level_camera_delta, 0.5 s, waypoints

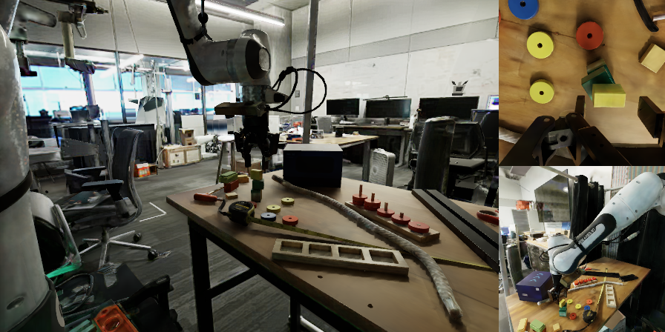R 17 156 725, 0 100 -1, -79 0 61, 51. Camera 259, 0 21 98, 100 2 0

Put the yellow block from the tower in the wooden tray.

R499513499500500500499
